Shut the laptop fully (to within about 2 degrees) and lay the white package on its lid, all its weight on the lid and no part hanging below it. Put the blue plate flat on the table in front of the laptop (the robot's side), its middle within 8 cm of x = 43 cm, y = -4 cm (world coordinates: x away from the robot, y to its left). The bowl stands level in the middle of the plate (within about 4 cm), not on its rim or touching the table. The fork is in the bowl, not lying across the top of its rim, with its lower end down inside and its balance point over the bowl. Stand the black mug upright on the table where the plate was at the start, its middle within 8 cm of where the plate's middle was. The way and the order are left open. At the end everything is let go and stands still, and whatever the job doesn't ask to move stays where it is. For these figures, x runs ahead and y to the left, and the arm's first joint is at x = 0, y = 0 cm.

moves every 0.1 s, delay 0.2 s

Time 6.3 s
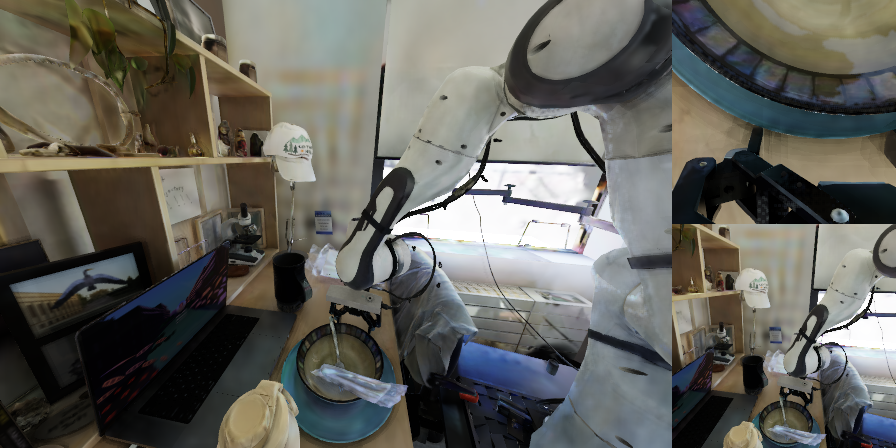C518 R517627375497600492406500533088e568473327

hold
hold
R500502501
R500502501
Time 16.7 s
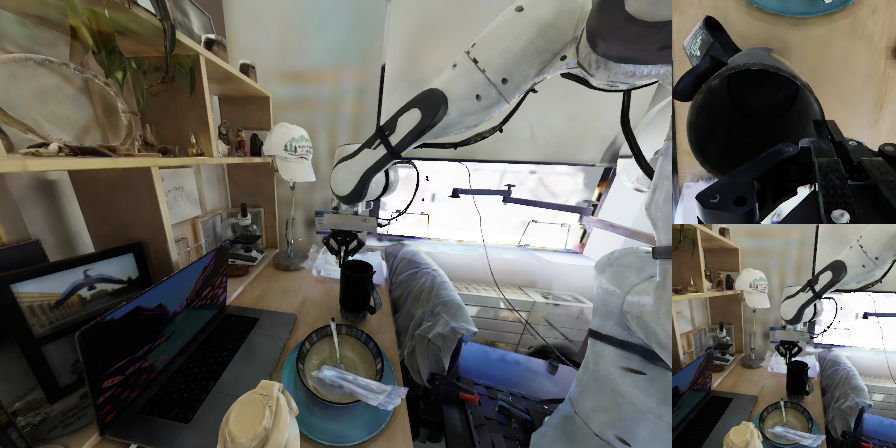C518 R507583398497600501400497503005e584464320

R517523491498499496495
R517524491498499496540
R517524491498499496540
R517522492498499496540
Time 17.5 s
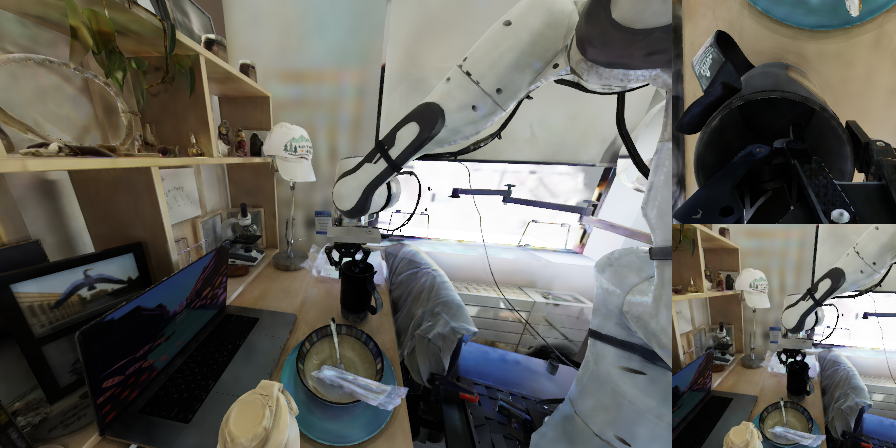C518 R511591395501600499400501502045e582465321

R499492502
R499493501
R499495500
R500497499
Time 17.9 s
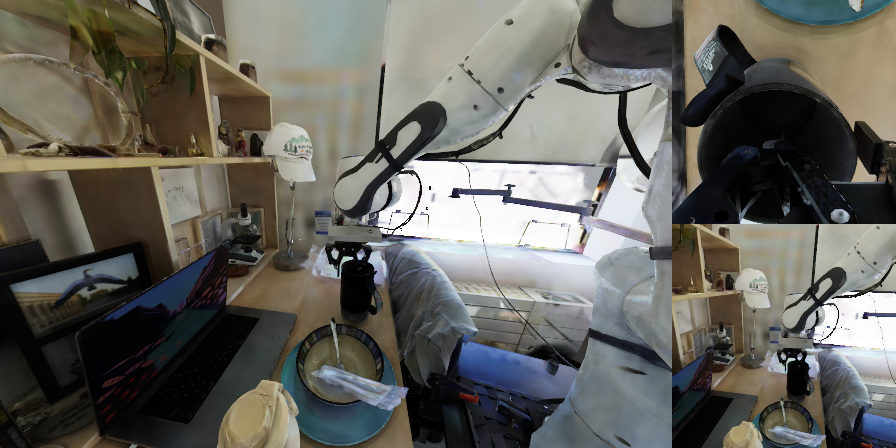C518 R511590396500600500400500502048e583465321

hold
hold
hold
R501501498
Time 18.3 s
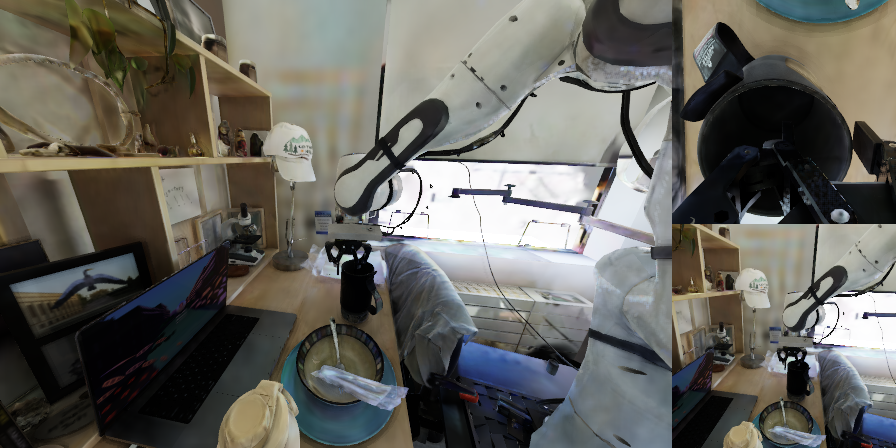C518 R511589396500600500400500502048e584465321

hold
hold
hold
hold
hold
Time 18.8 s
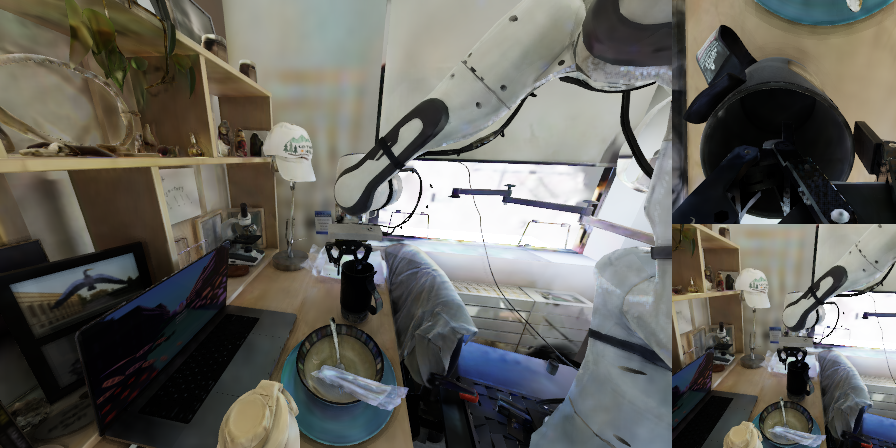C518 R511589396500600500400500502048e584465321

R499484500
R499467500
R484451493503493501460
R471440484505485501460
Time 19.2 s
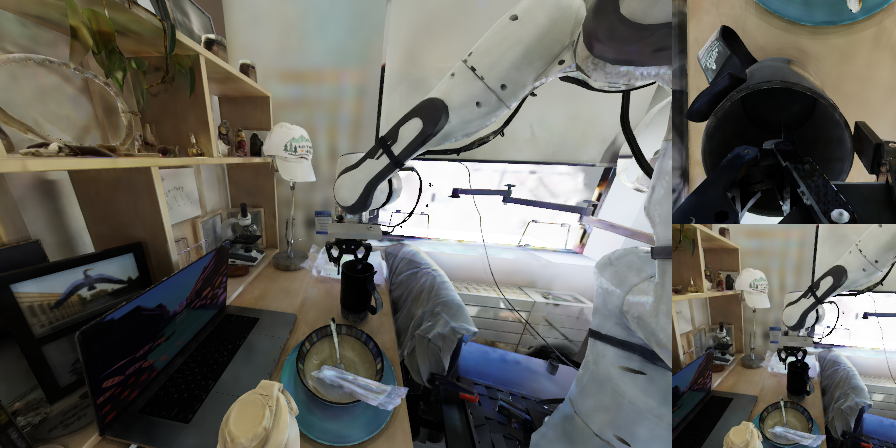C518 R511587396501600499400501502048e585464320

R449448470508474502460
R433461460509465502465
R423474456510460503476
R420481457511457504486
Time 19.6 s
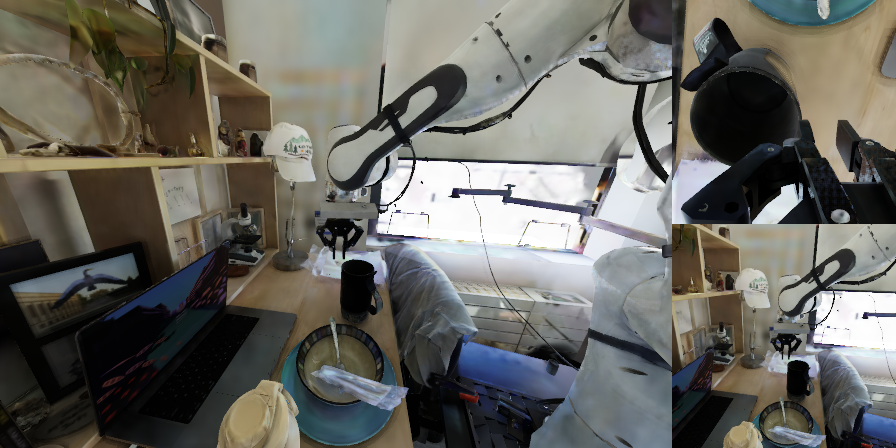C518 R499570390499600507401500483014e587463316

R417484461511456506500
R414485466511455508500
R412486467511455509500
R410486468510455510500
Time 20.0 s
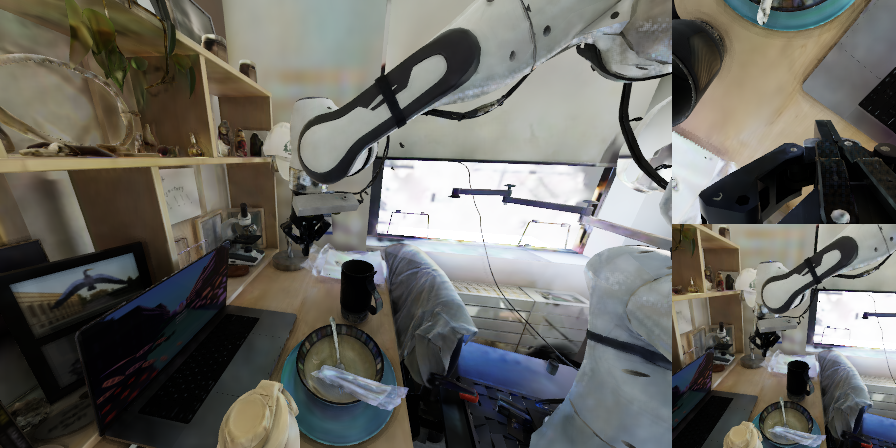C518 R476562375490598515418500443000e584463313

R408486467509456511500
R407486465507456512500
R405488467505458512500
R403490470503461513500
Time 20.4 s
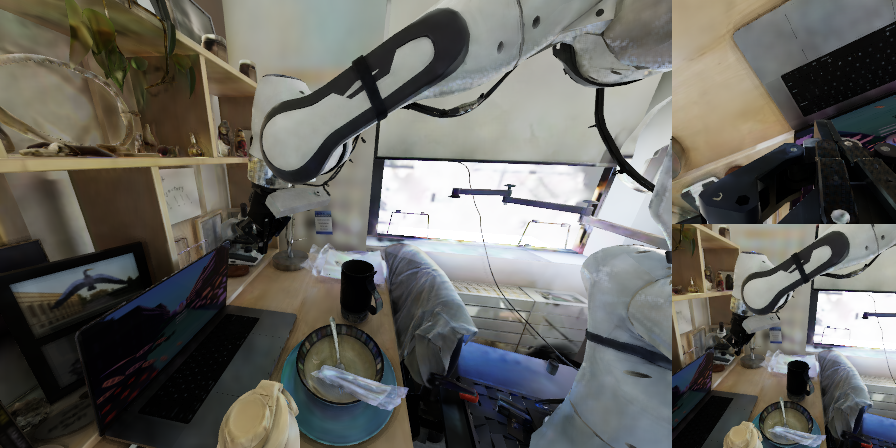C518 R452556363474595516450501414000e577465313

R403499482502471511500
R403506494501479509500
R408514505500487506500
R412518510500492504500
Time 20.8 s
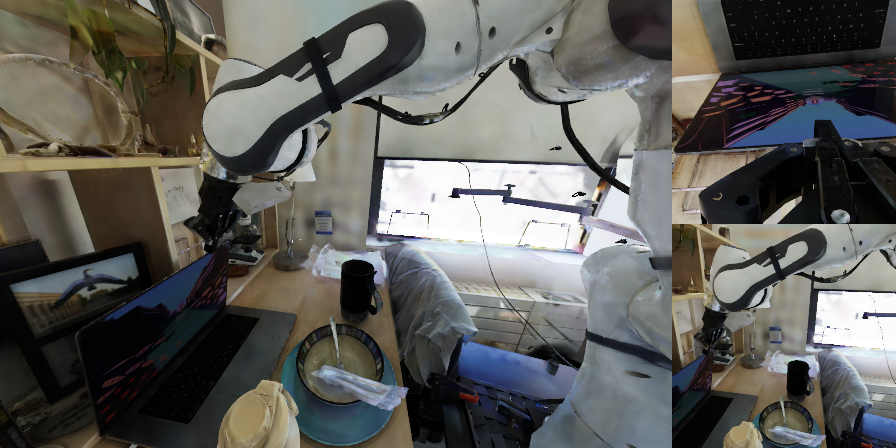C518 R428552354462592509479501402000e565472315

R436516509499495503500
R456511506499496502500
R474505502500497502500
R484500500500497501500
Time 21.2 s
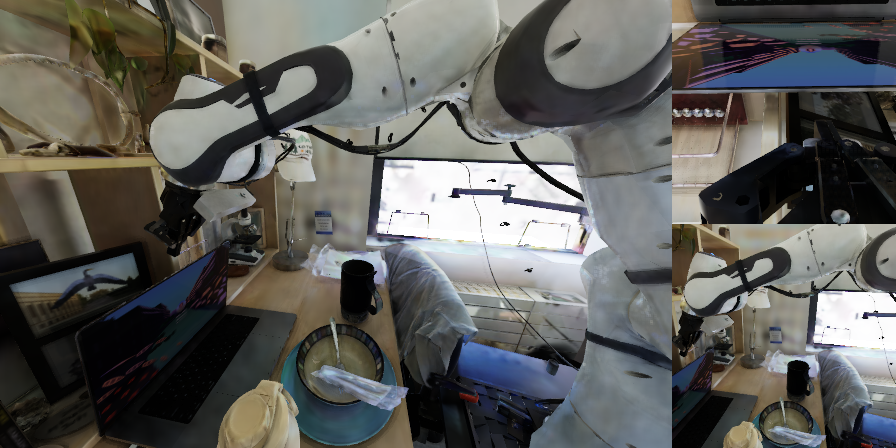C518 R410557357460591507483500401000e552482320

R490499498500497501500
R492500497500497501500
R493503497
R495504498
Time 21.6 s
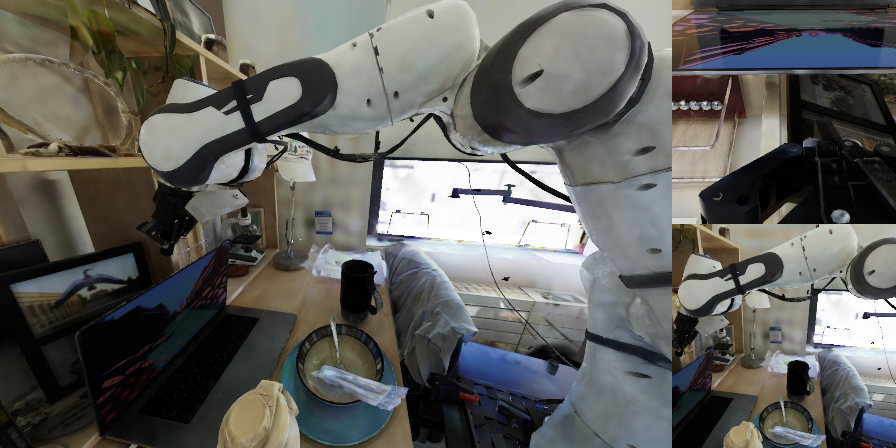C518 R407556357459591507485501401000e549485321

R497504499
hold
hold
R501498501
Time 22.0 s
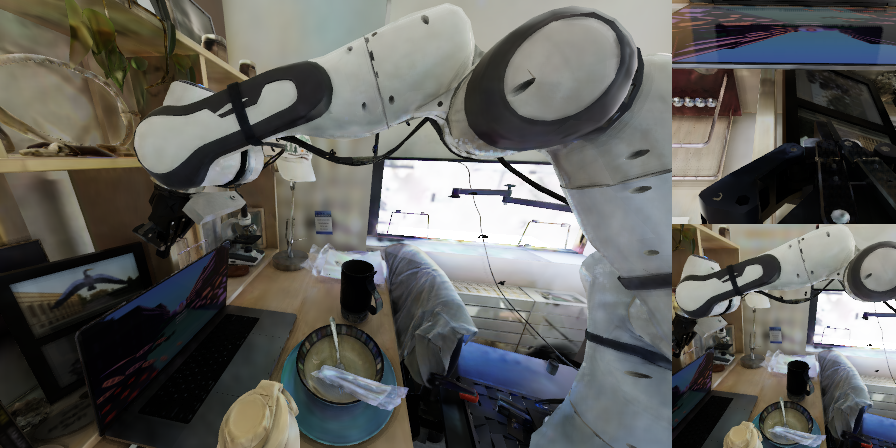C518 R406557356459591506486500401000e548486321

R501498501
R501499501
R501499501
hold
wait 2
